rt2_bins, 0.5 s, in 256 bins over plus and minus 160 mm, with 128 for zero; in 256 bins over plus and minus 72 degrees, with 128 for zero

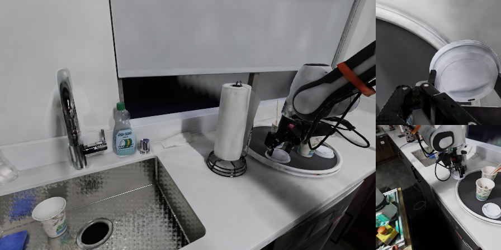R 563 -23 79, 11 -1 -99, 15 99 0, 76. Camera 143 553 461, 83 -36 -42, -37 -93 5

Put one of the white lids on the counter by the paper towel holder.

0 96 176 124 128 128 128 63
